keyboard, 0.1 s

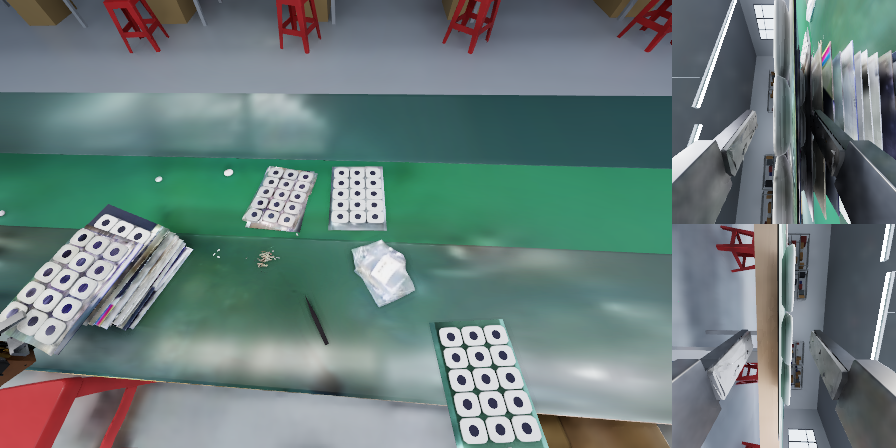R 277 624 -127, -20 2 98, -1 -100 2, 41. L -581 480 83, 74 1 68, -1 100 0, 40. Base. Camera 626, -3 86 50, 100 4 0

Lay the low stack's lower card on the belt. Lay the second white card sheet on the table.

R> a2 r2 w11 i1 x1
